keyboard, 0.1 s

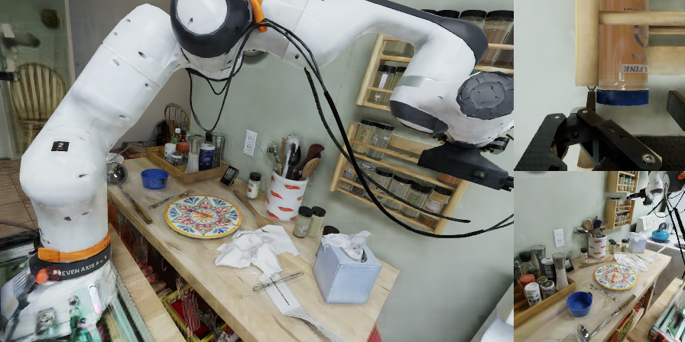R 539 82 612, 62 31 72, -76 2 65, 72. Camera 521, 7 37 93, 98 -18 0

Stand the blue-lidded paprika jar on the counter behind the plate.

> x41
